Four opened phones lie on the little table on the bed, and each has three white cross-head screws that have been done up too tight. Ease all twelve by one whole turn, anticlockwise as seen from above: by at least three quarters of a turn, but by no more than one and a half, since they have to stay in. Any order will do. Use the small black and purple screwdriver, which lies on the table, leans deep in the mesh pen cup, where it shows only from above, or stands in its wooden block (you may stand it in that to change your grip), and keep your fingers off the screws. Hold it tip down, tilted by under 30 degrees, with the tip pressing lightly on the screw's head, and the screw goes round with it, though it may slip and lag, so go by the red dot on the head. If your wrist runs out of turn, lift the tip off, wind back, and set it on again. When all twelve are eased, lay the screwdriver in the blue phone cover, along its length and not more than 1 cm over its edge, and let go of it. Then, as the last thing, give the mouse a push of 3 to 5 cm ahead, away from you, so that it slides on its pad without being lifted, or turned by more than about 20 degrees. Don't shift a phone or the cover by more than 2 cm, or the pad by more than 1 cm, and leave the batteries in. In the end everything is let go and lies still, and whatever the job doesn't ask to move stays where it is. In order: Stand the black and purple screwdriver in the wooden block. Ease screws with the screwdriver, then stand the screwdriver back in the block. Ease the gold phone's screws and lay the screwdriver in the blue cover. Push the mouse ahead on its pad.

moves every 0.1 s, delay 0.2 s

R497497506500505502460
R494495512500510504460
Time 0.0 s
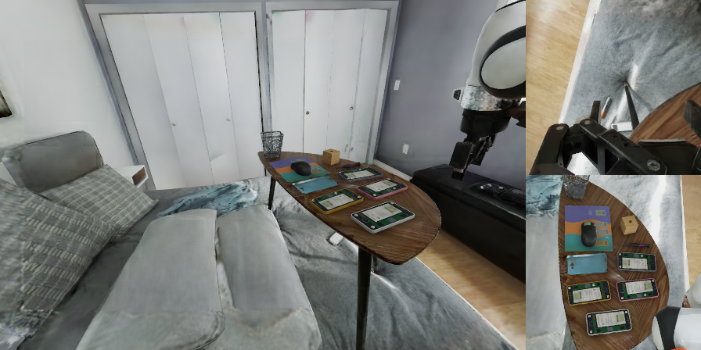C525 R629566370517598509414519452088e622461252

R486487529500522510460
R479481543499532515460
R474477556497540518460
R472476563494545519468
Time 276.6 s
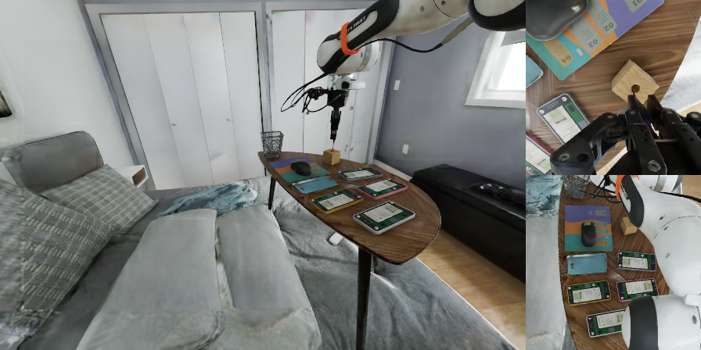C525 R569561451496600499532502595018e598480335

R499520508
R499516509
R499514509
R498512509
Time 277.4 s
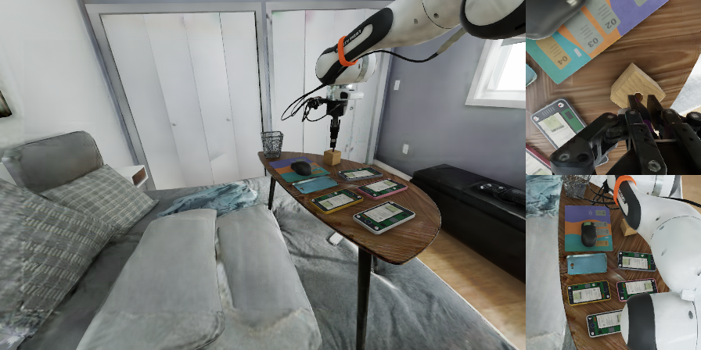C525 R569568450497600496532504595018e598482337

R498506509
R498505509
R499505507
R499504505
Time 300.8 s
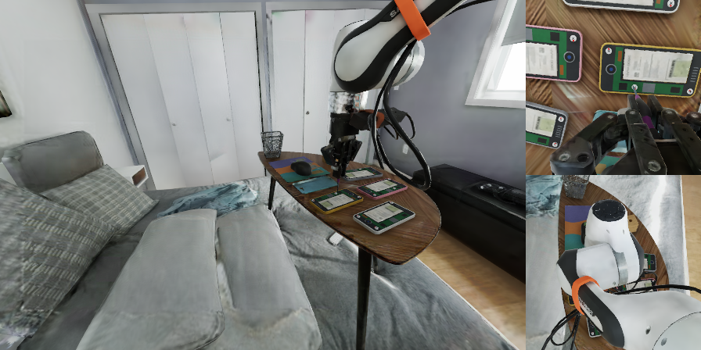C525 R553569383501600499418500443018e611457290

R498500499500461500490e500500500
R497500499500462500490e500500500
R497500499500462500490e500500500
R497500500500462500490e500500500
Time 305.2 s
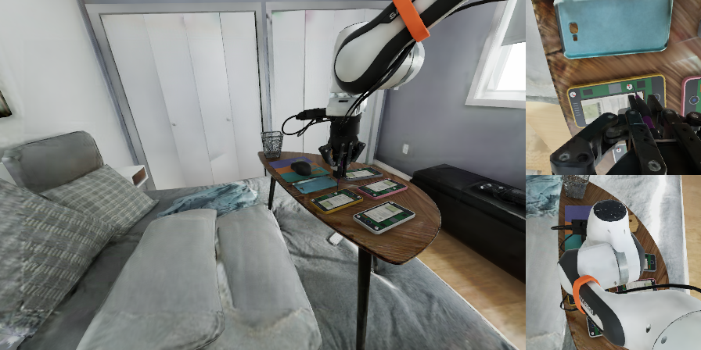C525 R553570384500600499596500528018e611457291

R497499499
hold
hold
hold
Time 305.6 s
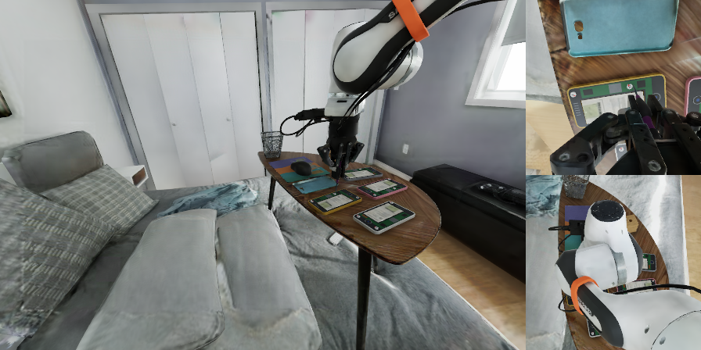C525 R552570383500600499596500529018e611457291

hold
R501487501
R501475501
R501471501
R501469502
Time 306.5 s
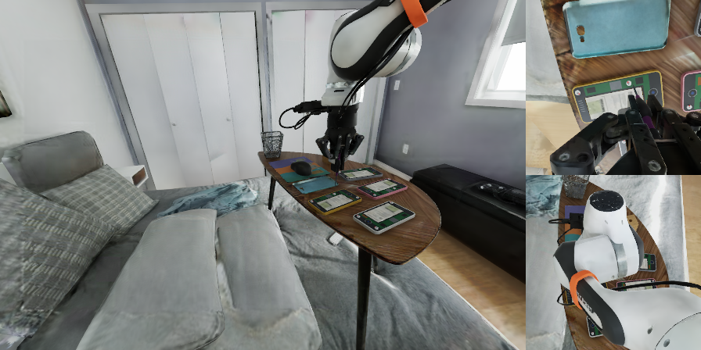C525 R551564384501600498599500512018e611457290

R502491497502577500490
R502491498502558501490
R502491498502560501490
R502492499502566501490
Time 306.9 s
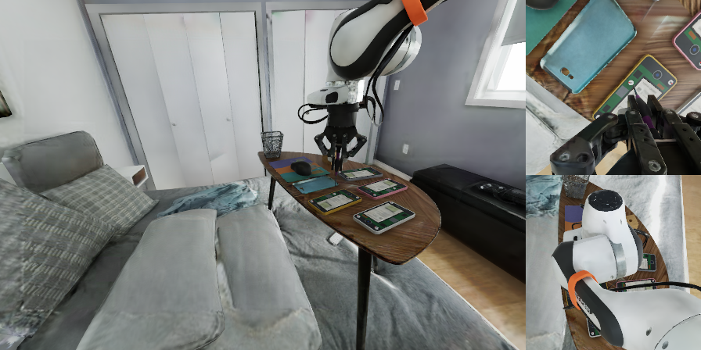C525 R551564384501600498584498445018e611457289

R502492499502572500490
R502492499503555500490
R502493500503558500490
R502494500503564501490
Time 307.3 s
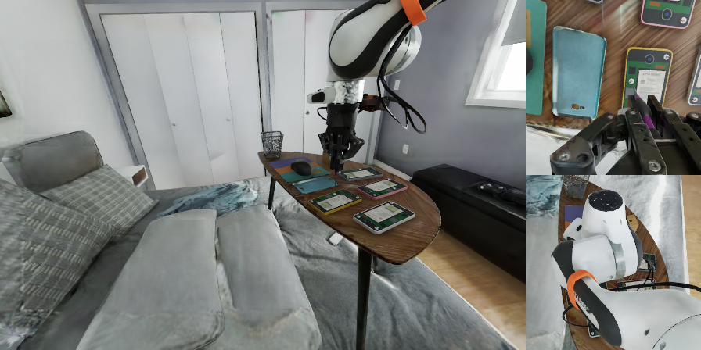C525 R550564383501600498536498407018e610457289

R502494500503571501490
R502494501503555501490
R502495501504557501490
R502496501504564500490
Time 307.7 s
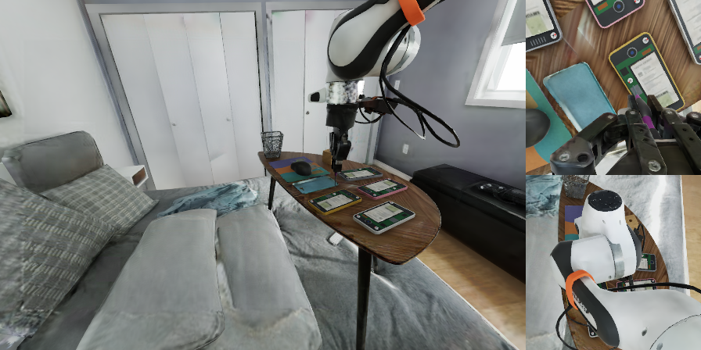C525 R550564383501600497475498403018e609457289

R502497501504571500490
R502497501504555501490
R502497502504558501490
R502498502504564501490
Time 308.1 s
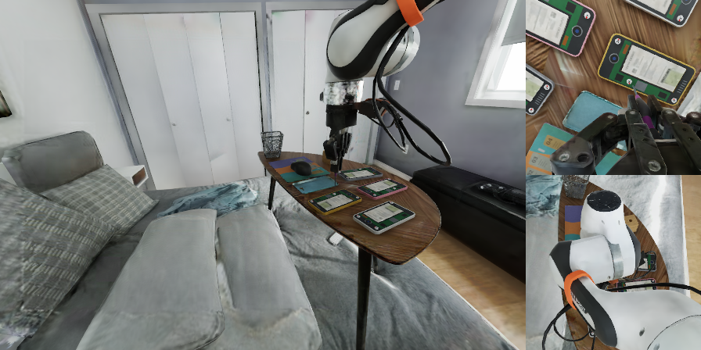C525 R550564382501600497424499435018e609457288

R502499502504571500490
R502499502504555500490
R502500501504558500490
R503499502504541501490
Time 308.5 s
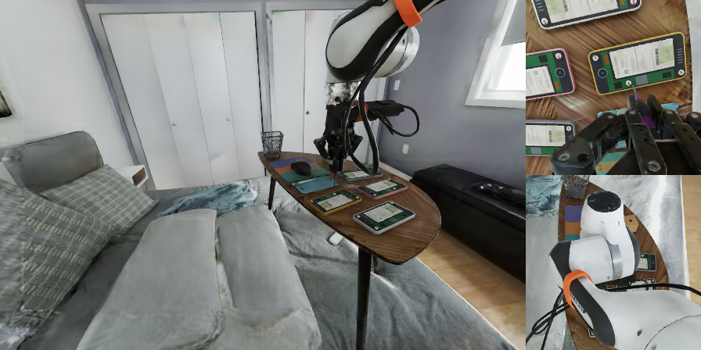C525 R549565382501600497400501491018e608457288

R504498502504527501490
R504498502504513501490
R504497502504507501490
R504497502504504501490
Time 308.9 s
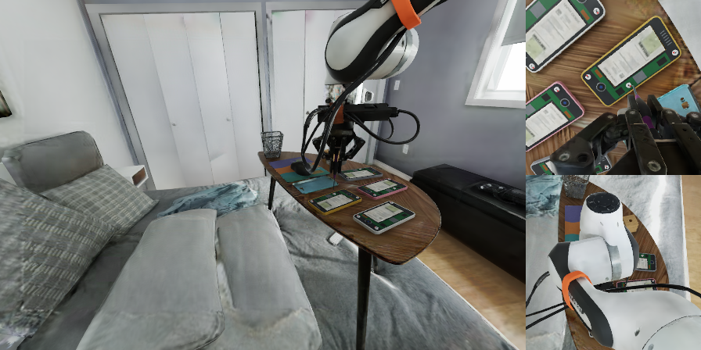C525 R549565382500600497403501523018e608457288

R503497502504503501490
R504496500504502500490
R504496499
R503496498
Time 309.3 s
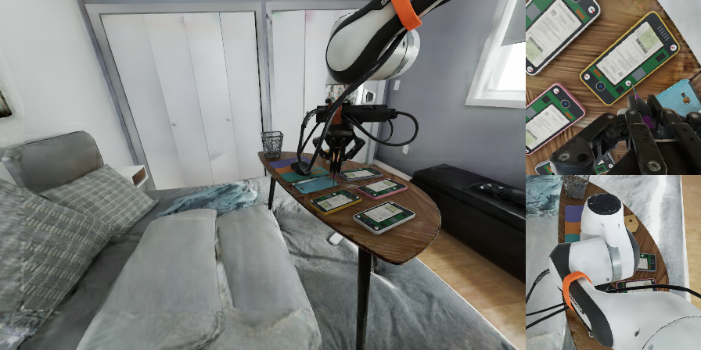C525 R549565383500600499404500526018e608457287

R502498499
hold
hold
R499502502
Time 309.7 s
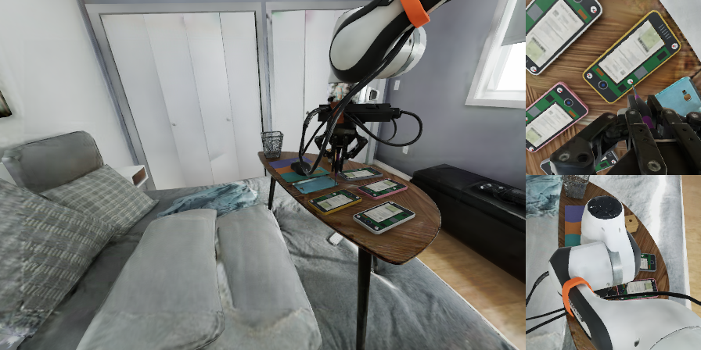C525 R550564382500600501404500527018e608457285

R499501502
R499501502
R499501502
R499501502
R499501502
R499501502
R499501502
R499501502
R499500502
R499499502
hold
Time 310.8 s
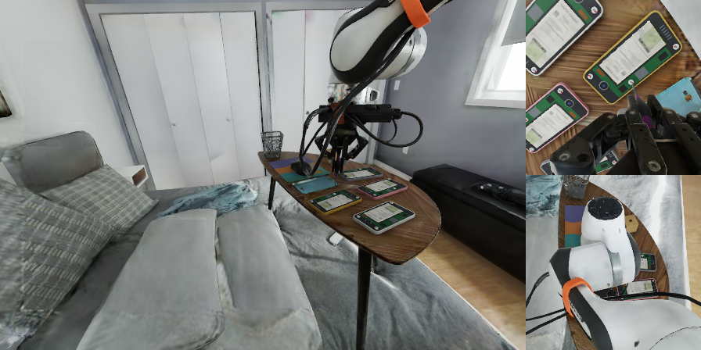C525 R550564382500600501404500527018e608457285

hold
hold
hold
hold
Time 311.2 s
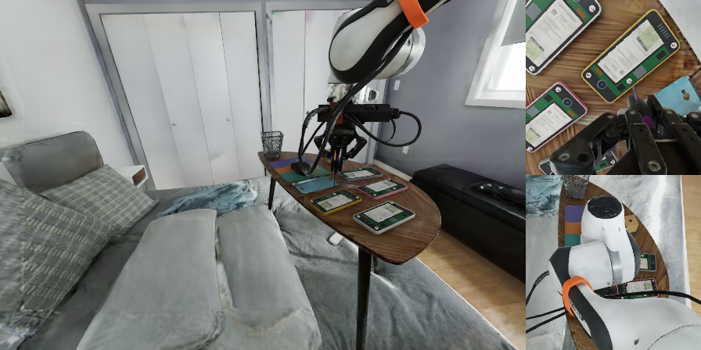C525 R550564383500600501404500527018e608457285

R501500499500501500490e501500500
R501501499500506500490e502500501
R500502499499512500490e503500502
R500503499499519500490e504500504
R499505499499525501490e505500506
R499506499500530501490e506500507
R498507499500532501490e507500507
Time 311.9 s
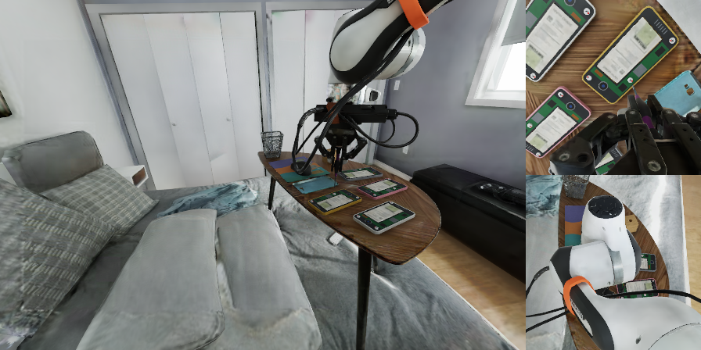C525 R550565383500600500409500541018e609457286

R498508499500533500490e506500507
R498509499500532500490e505500507
R498509499500529500490e505500506
R498507499500524501490e504500505
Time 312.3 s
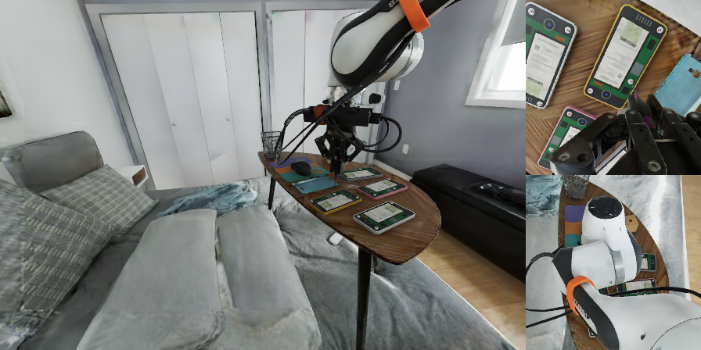C525 R550566383500600500426500568018e610457288

R498506499501517501490e504500503
R499504499501510501490e503500500
R499502498501506501490
R499502497501503501490
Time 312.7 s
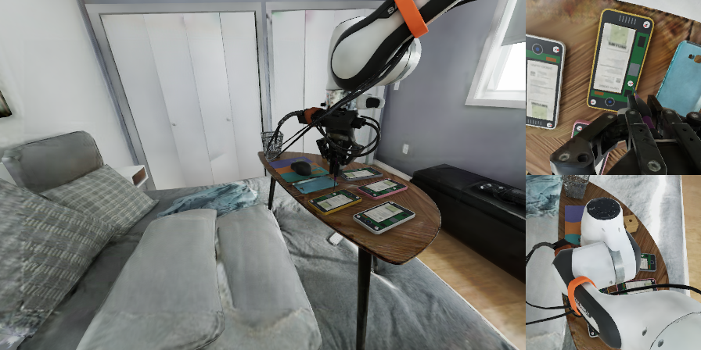C525 R550568383501600500441500581018e610457290

R499502497
R499502497
R500501497
R501500497
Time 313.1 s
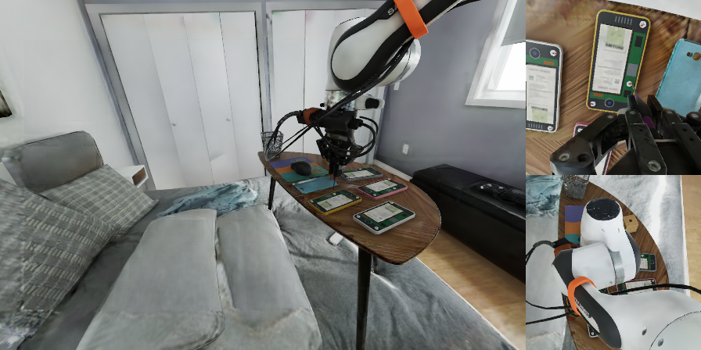C525 R550568383500600500443500582018e611457290

R501499498
R501498498
R501498498
R501498499
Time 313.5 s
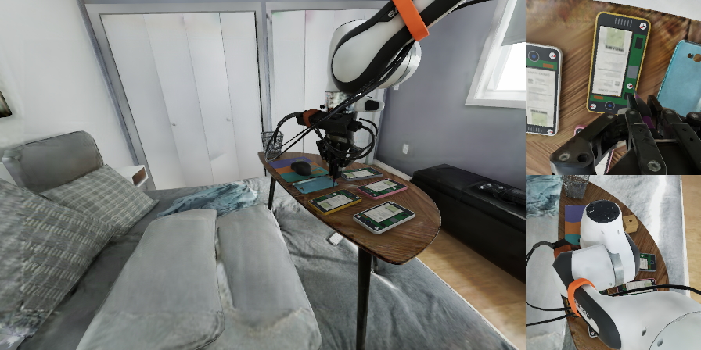C525 R550569383500600500443500582018e611457290

R501498499
hold
hold
hold
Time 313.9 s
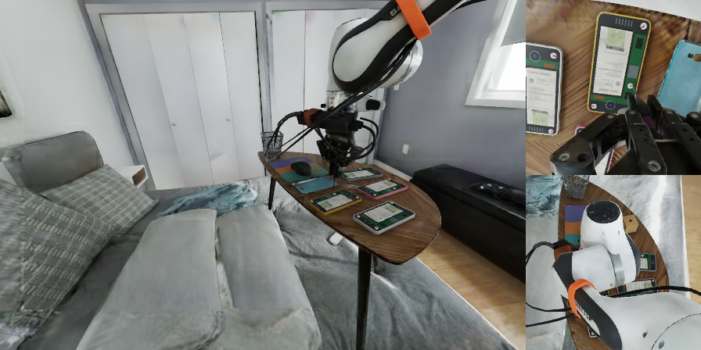C525 R550568383500600501443499582018e611457290

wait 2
R500502500e499500502
R500504499499500499490e498501504
R500506499e497501505
R500505499e497501505
R500504500
R499503501
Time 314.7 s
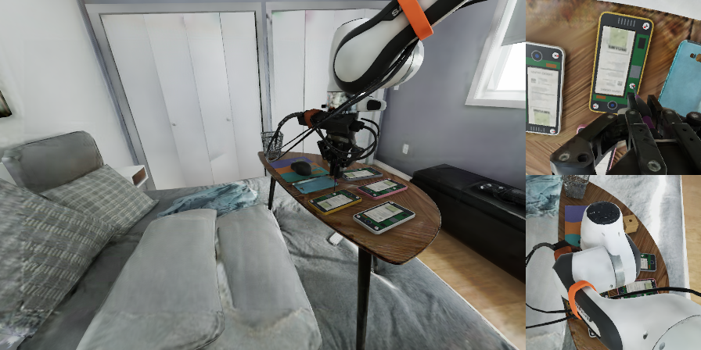C525 R550569382500600500443500582018e611457290

R499503502
R498502502
R498502502
R498502502
R499502502
R499502502
R499502502
R499502502
R499499502e499500502
R499493502501500501490e502500498
R500490502e503499495
R500490501e504499494
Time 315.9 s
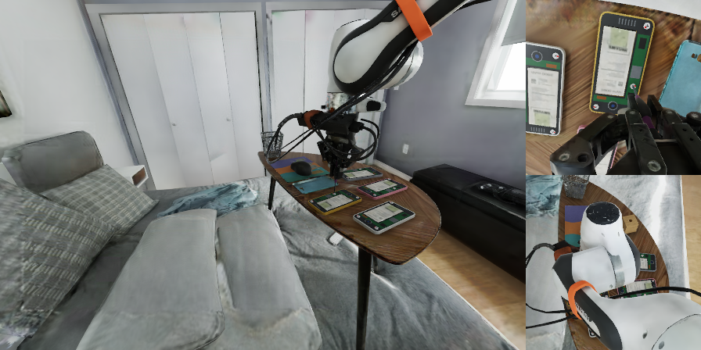C525 R550569382500600500443500582018e611457290

R500491500
R501492499
R501493499
R501493498
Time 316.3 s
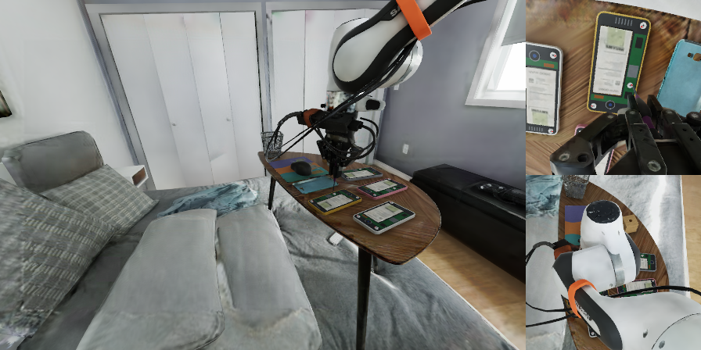C525 R550568383500600501443499582018e611457290

R501493498
R502494497
R502495497
R503497496
R503499496
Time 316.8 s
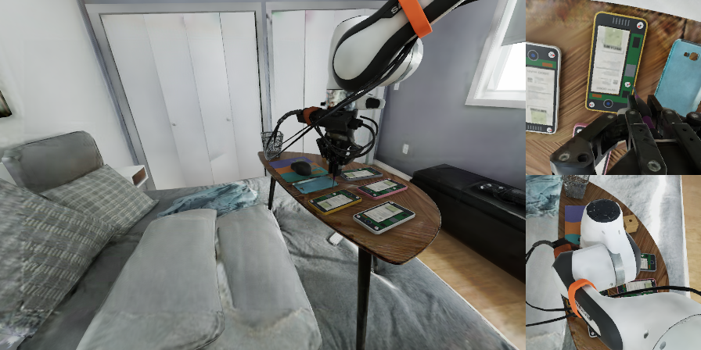C525 R549567384499600502443498582018e611457289

R503500496
R502501497
R502502498
R501502498
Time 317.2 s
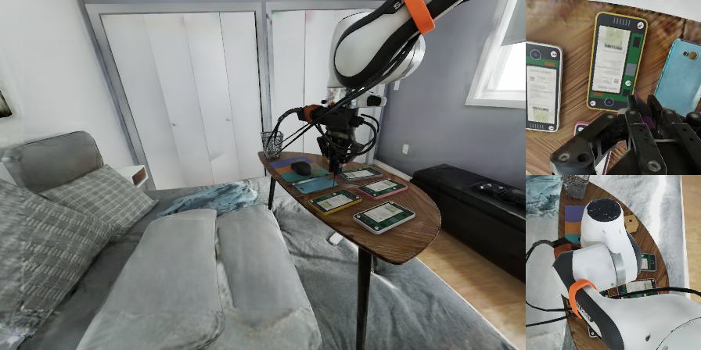C525 R550566383499600502443498582018e612457289

hold
hold
hold
R499501501e499500501
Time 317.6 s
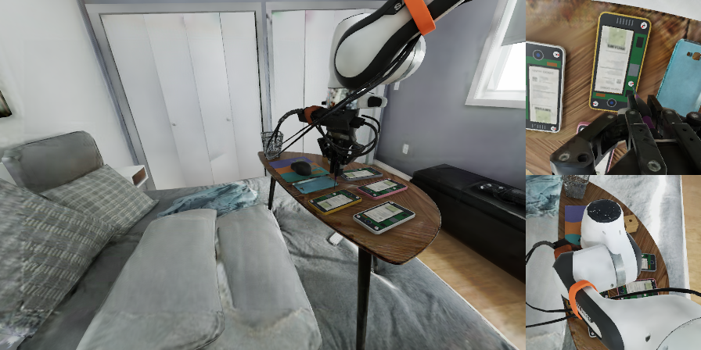C525 R550567382500600501443499582018e612457289

R498504501e497501504
R498506501499500500490e496501505
R498506502e496501505
R497505502
R497504503
R496504503
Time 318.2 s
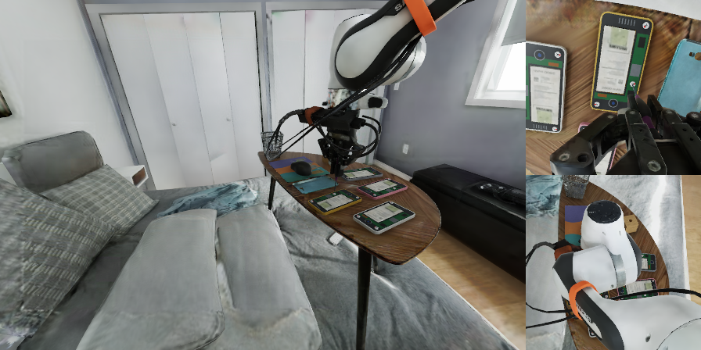C525 R551567382500600501443500582018e612457289

R496504503
R496504503
R496504503
R496503503
R496502503
R496500504
R497499504
R498499503
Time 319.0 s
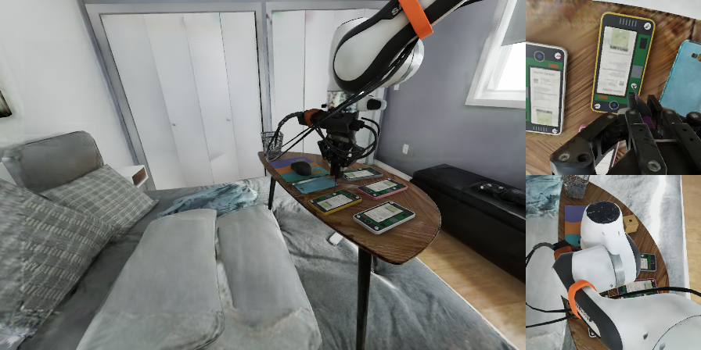C525 R550568382500600500443500582018e611457290

hold
hold
hold
hold
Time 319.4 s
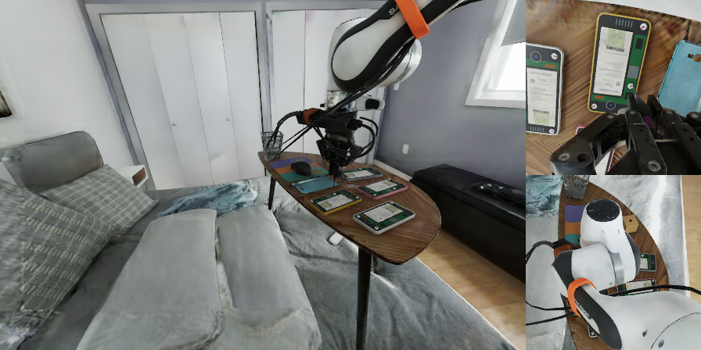C525 R549568383500600500443500582018e611457290

R501502499e500500500
R501505498e499500502
R501506498499500499490e499500503
R502506498e499500502
R502504498
R501502498
R501502498
R501502498
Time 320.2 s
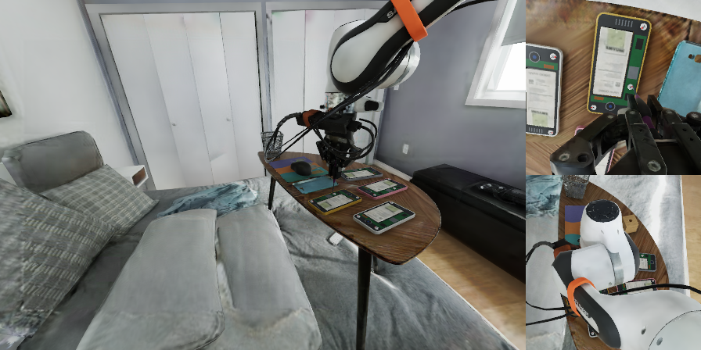C525 R549569383500600500443500582018e611457291

R501502498
R501502498
R501502498
R501502498
R501502498
R501502498
R501499499e501500499
R499493501501500501490e503499496
R499490502e504499495
R499490502e504499495
R499490502
R499490502
R499490502
R499491502
R500492501
R501494499
R502497498
R502499497
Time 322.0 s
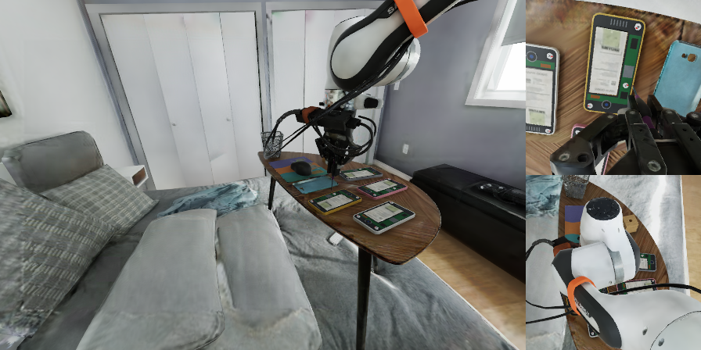C525 R549567384499600501443498582018e611457290

R501500498
R501501498
R500501499
hold
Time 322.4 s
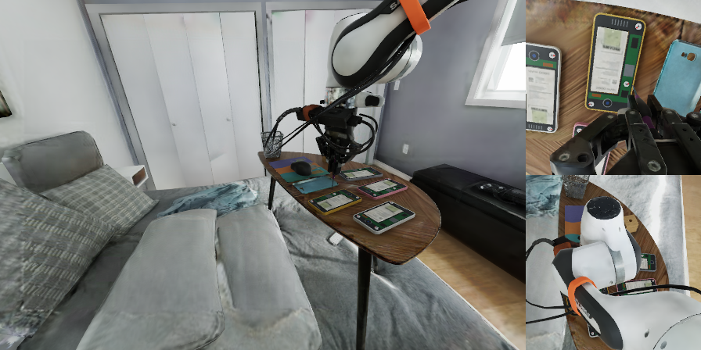C525 R549566384499600501443499582018e611457290

R501503499e500500499
R502506497e500500500
R503508496e500500500
R503507497e500500500
R501505499
R500503500
R500502501
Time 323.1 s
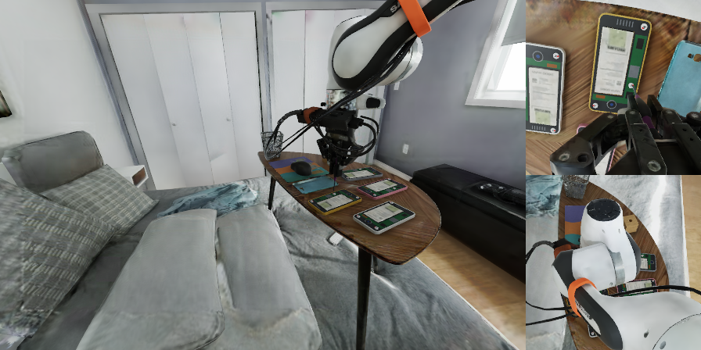C525 R550568382500600500443500582018e611457290

R500502501
R500502501
R500502501
R500501502
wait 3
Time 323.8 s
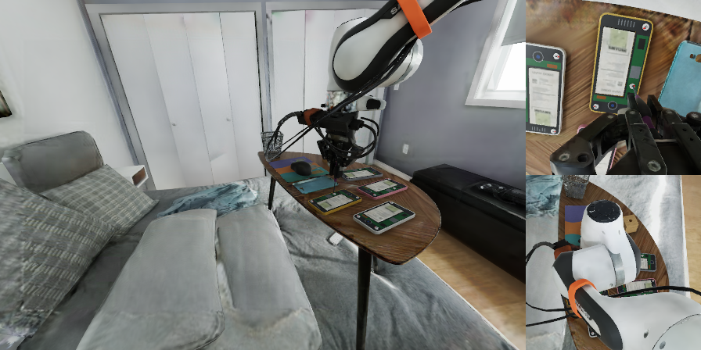C525 R550568382500600500443500582018e611457290

hold
R500501500499500499490e499500502
R500504499e497501503
R501506499e497501504
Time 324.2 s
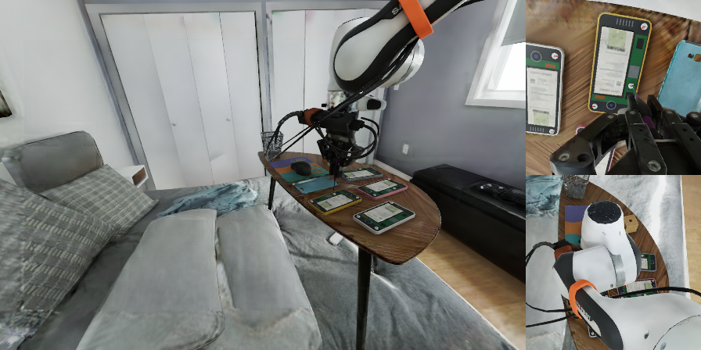C525 R550568383499600501443499582018e611457289

R500506499e497501504
R500505500
R499503501
R499503502
R499502502
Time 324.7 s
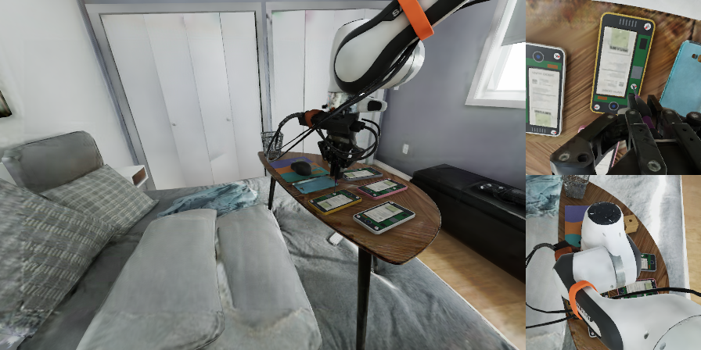C525 R550569382500600500443500582018e611457290

R499502502
R499502502
R499502502
R499502502
R499502502
R499502502
R499502502e497501504
R499502501499498499490e497501504
R500502500499496499490e498500503
R500502499499493499490e498500502
R501502498499491499490e499500501
R501502498499488499490e499500501
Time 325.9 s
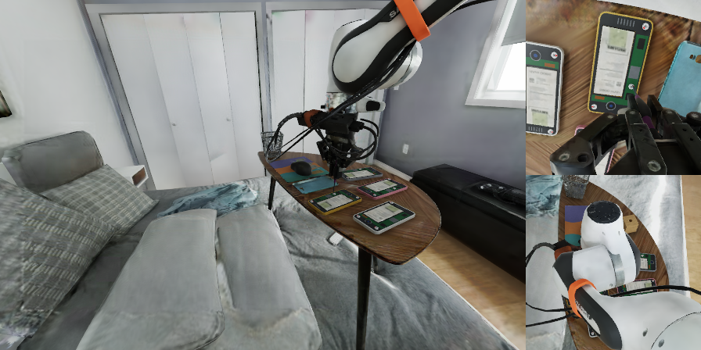C525 R550569383500600500441500581018e611457290

R501502498499485499490e499500501
R502502498499483499490e499500501
R502502498499481499490e499500501
R502502498499479499490e500500501
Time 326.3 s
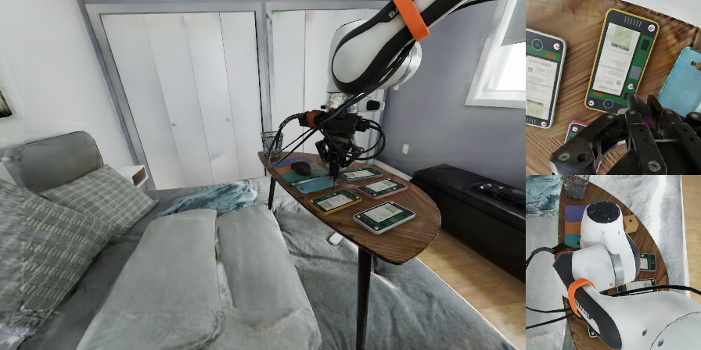C525 R550569383500600500430500572018e611457290

R502502498499477499490e500500501
R502502498499475499490e500500501
R502502497499473499490e500500500
R503502497499471499490e500500500
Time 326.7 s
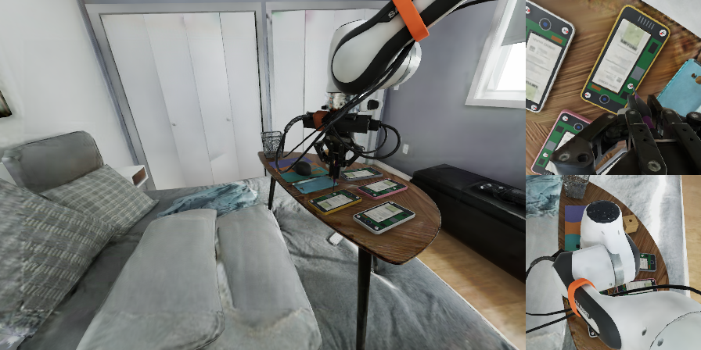C525 R550569383500600500416500555018e611457290

R503502497499470499490e500500500
R503502497499468499490e500500500
R503502497499467499490e500500500
R503502498499466499490e500500500
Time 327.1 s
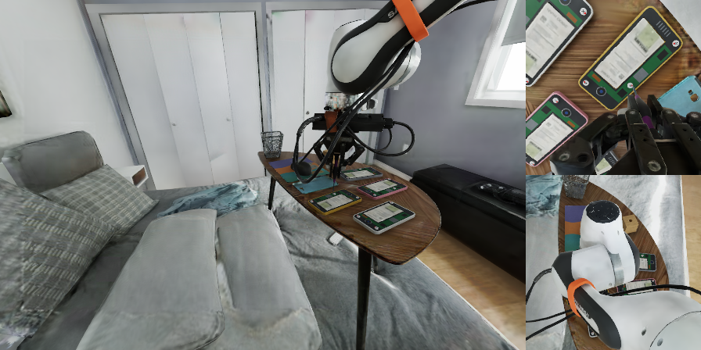C525 R550569383500600500404500527018e611457290

R504502498499465499490e500500500
R504502498499464499490e500500500
R504502498499464500490e500500500
R504502498499463500490e500500500
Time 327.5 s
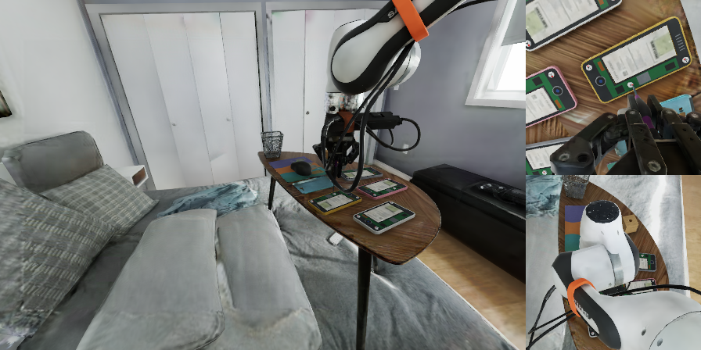C525 R550569383500600500400500492018e611457290

R504502498499463500490e500500500
R504502498499463499490e500500500
R504502498499463499490e500500500
R504502498499462500490e500500500
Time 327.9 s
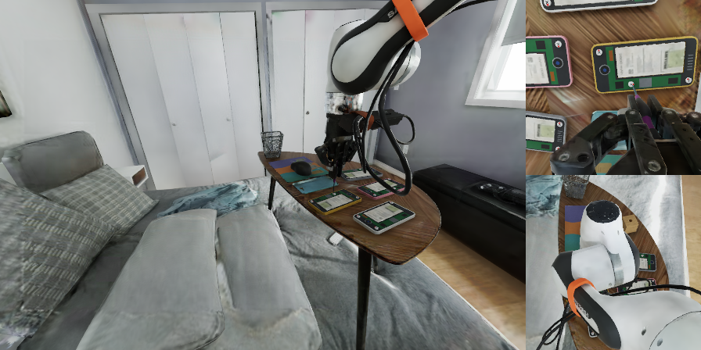C525 R550569383500600500411500455018e611457290

R504502498499462500490e500500500
R504502498499463500490e500500500
R504502498499463499490e500500500
R504502498499464499490e500500500
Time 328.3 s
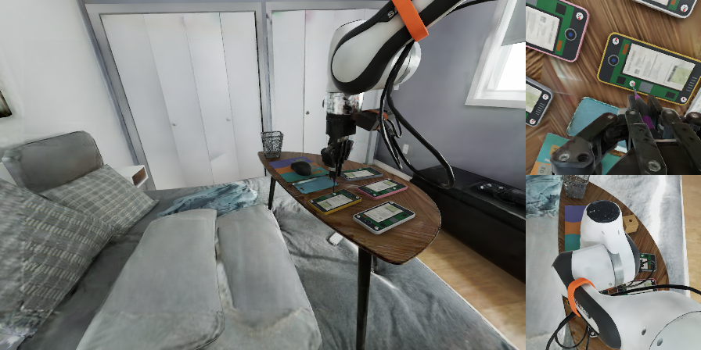C525 R550569383500600500434500425018e611457290

R504502498499464500490e500500500
R504502498499465500490e500500500
R504502498499465500490e500500500
R504502498499466499490e500500500
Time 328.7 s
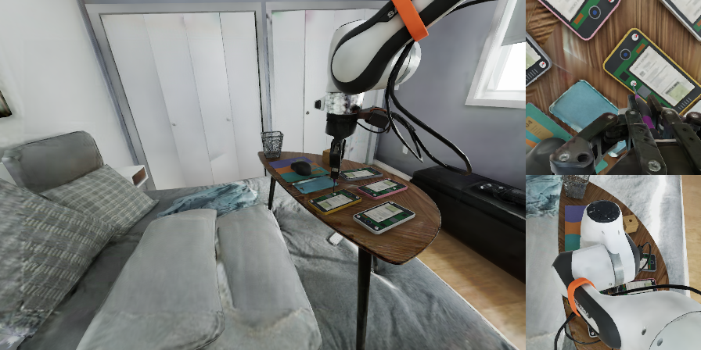C525 R550569383500600500466500406018e611457290

R503502498499468499490e500500500
R503502498499469500490e500500500
R504502498499470500490e501500500
R504502498499472500490e501500500
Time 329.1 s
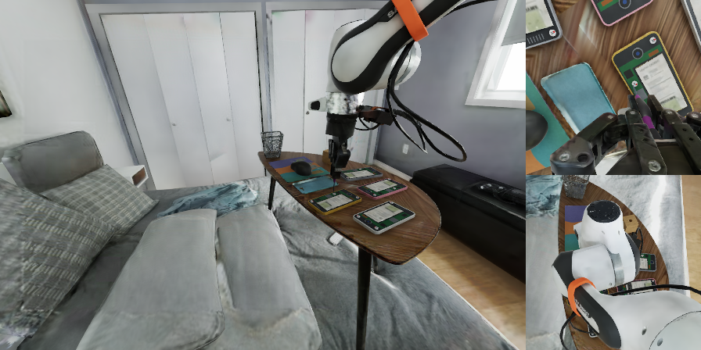C525 R550569383500600501499501400018e611457290

R504502498499474500490e501500500
R504502498499476500490e501500500
R504502498499477500490e501500500
R504502498499479500490e501500500
